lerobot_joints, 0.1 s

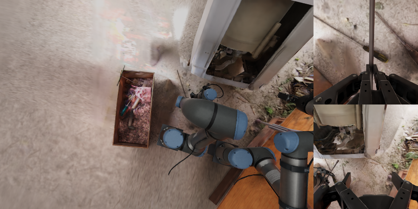R joints -72 -53 -113 -77 81 14, 370 -271 672, 48 -1 -87, 2 -100 2, 87. L joints -92 -108 -147 -13 98 24, 338 99 187, 4 13 -99, -46 -88 -14, 10. Camera 10 325 1456, 16 4 -99, 28 -96 1
{"right_j1.pos": -71.8, "right_j2.pos": -53.0, "right_j3.pos": -112.6, "right_j4.pos": -76.8, "right_j5.pos": 81.1, "right_j6.pos": 14.1, "right_grip.pos": 100, "left_j1.pos": -92.3, "left_j2.pos": -108.0, "left_j3.pos": -146.8, "left_j4.pos": -13.0, "left_j5.pos": 97.5, "left_j6.pos": 24.1, "left_grip.pos": 11}

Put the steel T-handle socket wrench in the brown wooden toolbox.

{"right_j1.pos": -71.8, "right_j2.pos": -53.0, "right_j3.pos": -112.6, "right_j4.pos": -76.8, "right_j5.pos": 81.1, "right_j6.pos": 14.1, "right_grip.pos": 100, "left_j1.pos": -80.7, "left_j2.pos": -97.0, "left_j3.pos": -154.8, "left_j4.pos": -15.1, "left_j5.pos": 100.1, "left_j6.pos": 29.2, "left_grip.pos": 0}
